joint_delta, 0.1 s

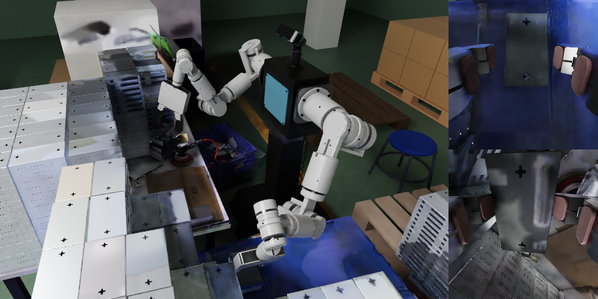R joints 159 -109 -86 -80 150 -133 -52, 544 -348 268, 25 -13 -96, -64 73 -26, 84. L joints -117 -72 72 -95 -47 134 89, 412 489 102, -5 -49 -87, -99 10 0, 101. Camera 779 1245 1228, -28 -78 -56, -94 34 0

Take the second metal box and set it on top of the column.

R488496488474511502467488 L503497504495504500497499
